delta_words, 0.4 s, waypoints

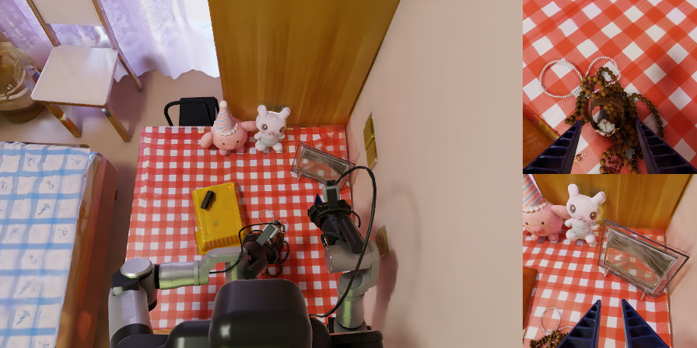R 181 1084 375, -15 57 81, 98 -1 18, 24. L 26 1280 271, 39 79 48, 79 -1 -62, 61. Camera 1334, -1 93 38, 100 1 0

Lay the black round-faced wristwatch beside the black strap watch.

R right 0 tipaway 0 close 1 L right 5 down 19 away 13 ccw 1 tipleft 1 close 41
